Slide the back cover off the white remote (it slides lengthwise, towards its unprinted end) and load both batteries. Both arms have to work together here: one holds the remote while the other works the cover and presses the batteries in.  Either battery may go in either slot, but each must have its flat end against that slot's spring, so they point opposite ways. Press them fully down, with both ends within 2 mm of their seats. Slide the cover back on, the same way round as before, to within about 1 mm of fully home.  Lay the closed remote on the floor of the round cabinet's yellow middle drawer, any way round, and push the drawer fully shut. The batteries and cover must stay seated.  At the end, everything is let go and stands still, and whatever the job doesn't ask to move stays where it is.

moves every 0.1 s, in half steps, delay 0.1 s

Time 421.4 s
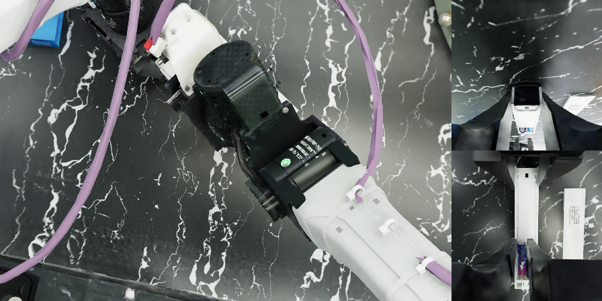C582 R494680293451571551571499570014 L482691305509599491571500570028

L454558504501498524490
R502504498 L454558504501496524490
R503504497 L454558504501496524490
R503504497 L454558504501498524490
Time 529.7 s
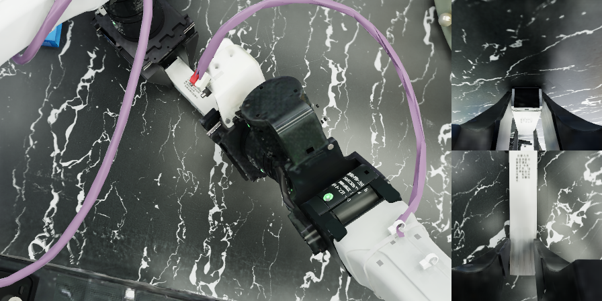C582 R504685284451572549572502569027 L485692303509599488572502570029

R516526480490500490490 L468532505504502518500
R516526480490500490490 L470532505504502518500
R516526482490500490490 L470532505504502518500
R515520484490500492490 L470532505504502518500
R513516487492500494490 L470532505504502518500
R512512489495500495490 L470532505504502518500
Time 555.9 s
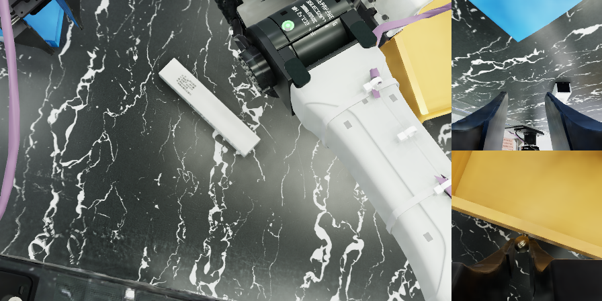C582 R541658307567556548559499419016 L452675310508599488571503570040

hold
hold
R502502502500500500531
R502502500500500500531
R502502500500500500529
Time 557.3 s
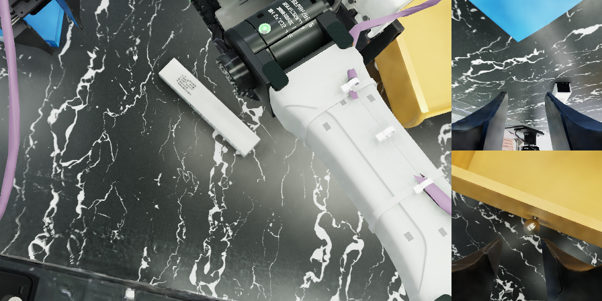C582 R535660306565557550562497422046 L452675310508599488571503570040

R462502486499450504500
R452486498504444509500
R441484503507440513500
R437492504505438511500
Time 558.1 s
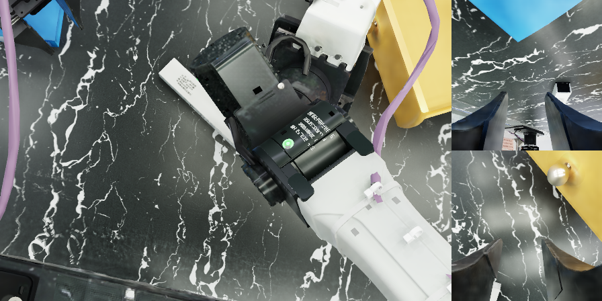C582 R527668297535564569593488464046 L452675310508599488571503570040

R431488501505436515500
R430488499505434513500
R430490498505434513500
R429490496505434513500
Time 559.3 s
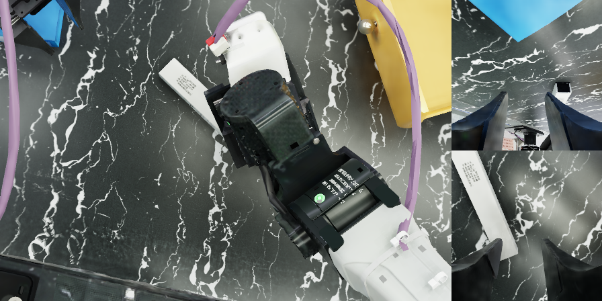C582 R510677288475575561590494544046 L452675310508599488571503570040

R460478503507466515500
R464480502507470515500
R466484504507472513500
R466486504507470513500
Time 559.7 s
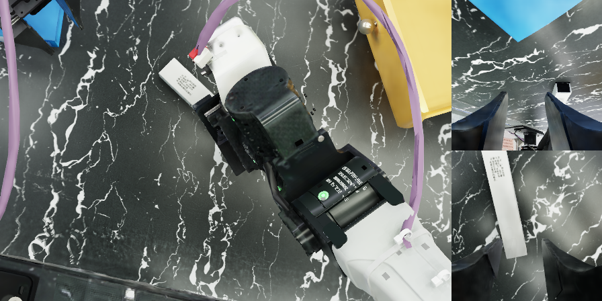C582 R506677286463575554581497559046 L452675310508599488571503570040

R466488504507470513500
R468490505507474513500
R473490508507480513500
R476488512507486513500
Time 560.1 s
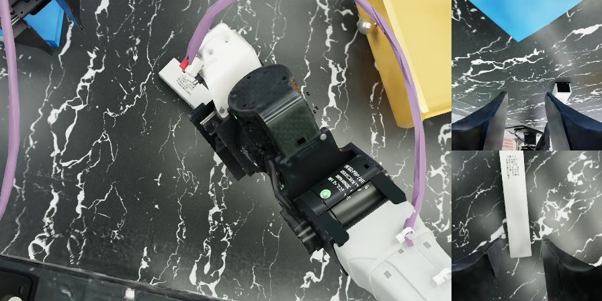C582 R504677285457575550575498567046 L452675310508599488571503570040

R480488513507492511500
R481488515507494511500
R483488514507496511500
R485488514507496511500
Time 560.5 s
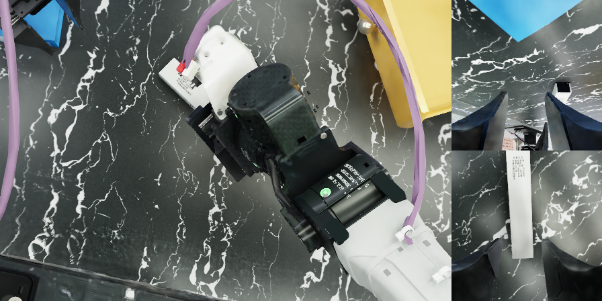C582 R503677285455575549572499569046 L452675310508599488571503570040

R489488513506498509500
R492492508505498505500
R497496503
hold
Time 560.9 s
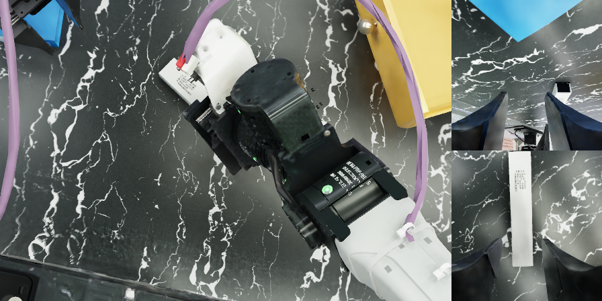C582 R501675287451571550571500570046 L452675310508599488571503570040

R502504498
R501504496
R503504495
R503504495
R502504498
hold
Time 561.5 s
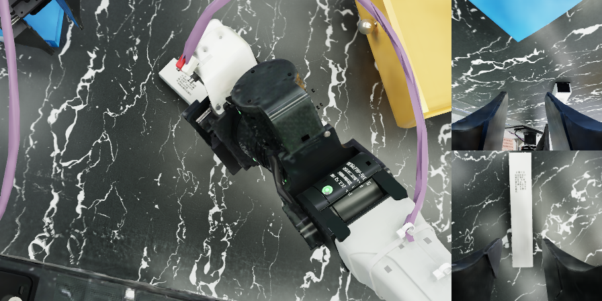C582 R501676287451571550571500570046 L452675310508599488571503570040

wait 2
R503520495498498500505
R506534490498494500505
R506540490498494500500
R503540495
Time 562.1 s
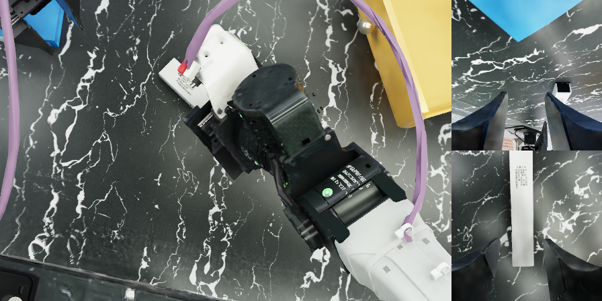C582 R502680284451573548570500571050 L452675310508599488571503570040

R497528505
R496520509505498503500
R496512509
R496510509
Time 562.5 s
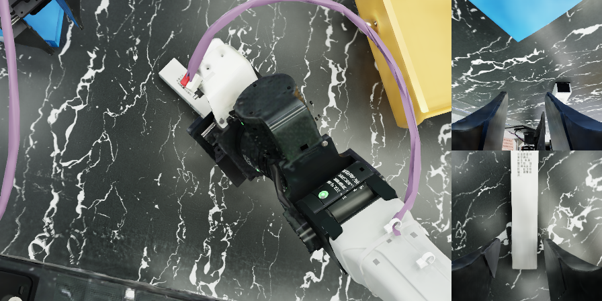C582 R503684284451573548569500572050 L452675310508599488571503570040

R498510509
R497516507
R499520504
R499518504
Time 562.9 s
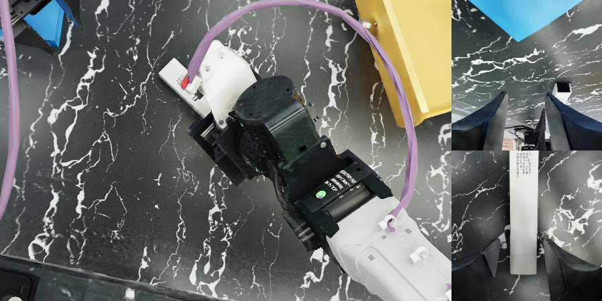C582 R502686284450572548569499572050 L452675310508599488571503570040

R499510506
R497502507
R497498507
R499498504
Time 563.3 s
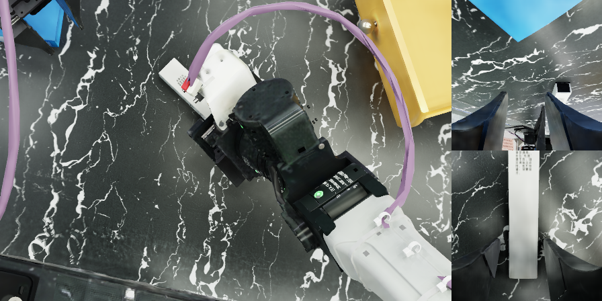C582 R502688285450572548569499572050 L452675310508599488571503570040

R499498504
hold
hold
hold
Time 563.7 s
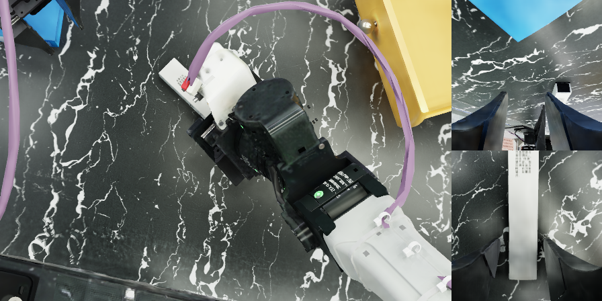C582 R502688285450572549569499572050 L452675310508599488571503570040

hold
hold
hold
hold
R502502500500500500460
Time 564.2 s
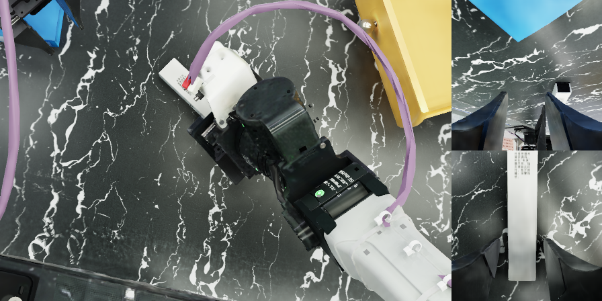C582 R502688285450571549569500572050 L452675310508599488571503570040

R502502502500500500460
R502488502500502500461
R502474502500504500473
R502426500500510500473
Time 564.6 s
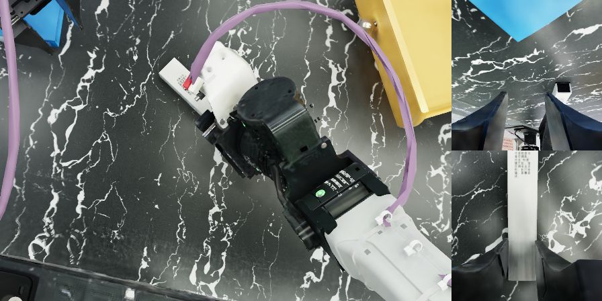C582 R502688285449571549569500572028 L452675310508599488571503570040

R502380500500516500473
R502334500500520500490
R497352507505518503490
R500352500503520503490
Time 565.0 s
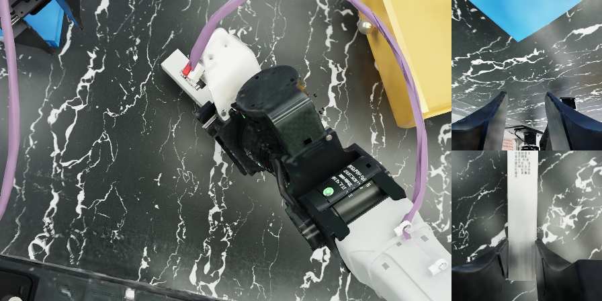C582 R502672287452570552573499569028 L452675310508599488571503570040

R505366487496520499490
R508354482493522497490
R527334494498526500490
R555332498500530502490
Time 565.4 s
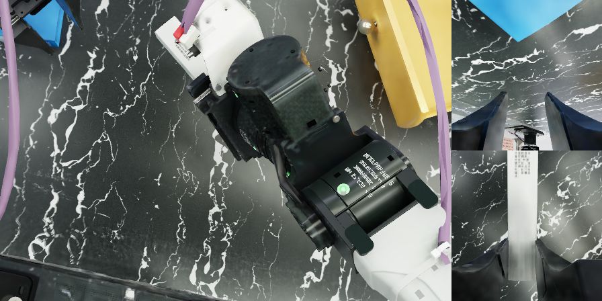C582 R502658288455572554577500564028 L452675310508599488571503570040

R584376499498530500490
R603420503496528499490
R612454507495526497490
R580466500497516497490
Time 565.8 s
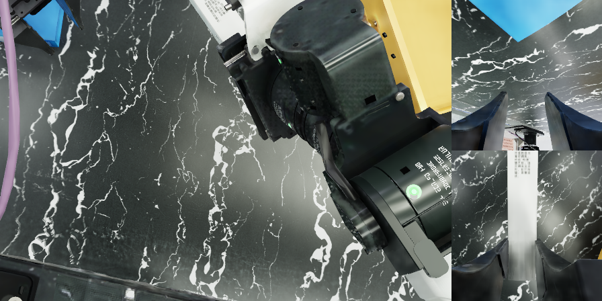C582 R512642291462571559584500554028 L452675310508599488571503570040

R570460502502510500490
R567452505506508501490
R578446511507508505490
R568446509509508504490
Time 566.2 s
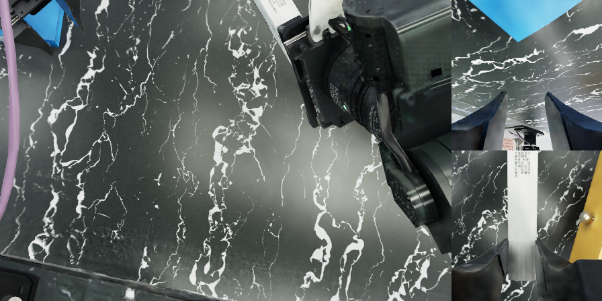C582 R524643293468574559588501547028 L452675310508599488571503570040

R566446510509506502490
R564446510509504502490
R573444514509506502490
R562444512511506502490
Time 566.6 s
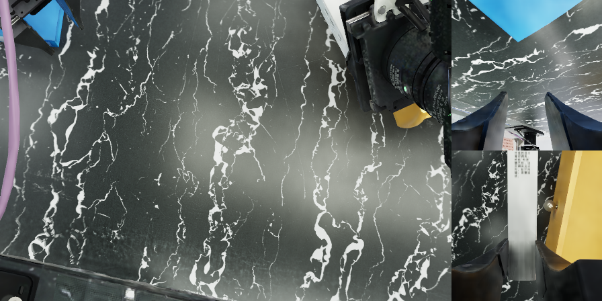C582 R536641296472574561591501541028 L452675310508599488571503570040

R562448512511506502490
R560452511508504500490
R571452517506506501490
R561454515508506500490
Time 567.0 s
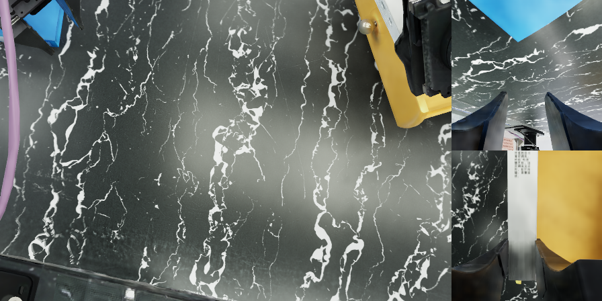C582 R550638299476573564594500535028 L452675310508599488571503570040

R555484516506506501490
R546514512502508502490
R544526515502508502490
R532538513502508502490
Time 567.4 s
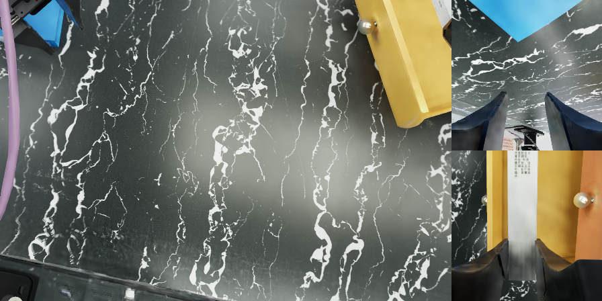C582 R559639301480573566596500529028 L452675310508599488571503570040

R515538513504504499490
R496544511506500501490
R495552513508498500490
R493534514510500500490
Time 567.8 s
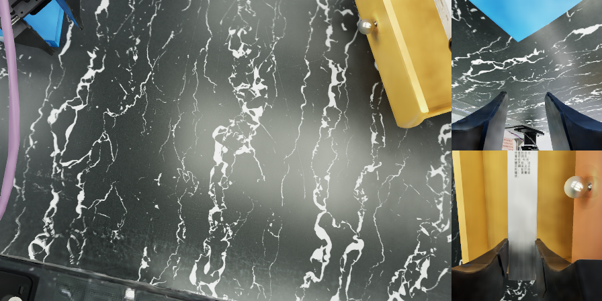C582 R562648301481575564596501527028 L452675310508599488571503570040

R493526516512500499490
R492516520514498499490
R496520519512500499490
R497514513510500500490
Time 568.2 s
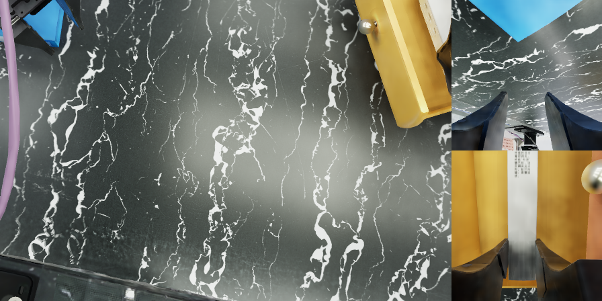C582 R562656301481574564596501527028 L452675310508599488571503570040

R495508515510500500490
R495506515510500500490
R495506513508500500490
R494508512508500500490
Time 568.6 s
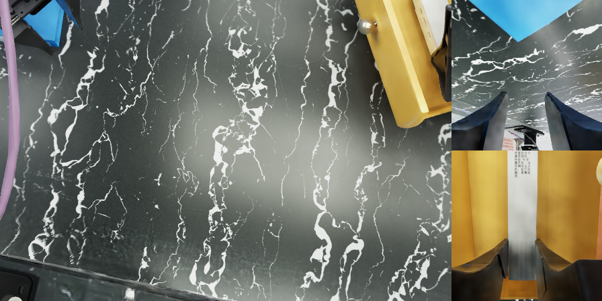C582 R562660301481573565596501527028 L452675310508599488571503570040

R494504512506500499490
R494504510506500499490
R496504511
R495506507
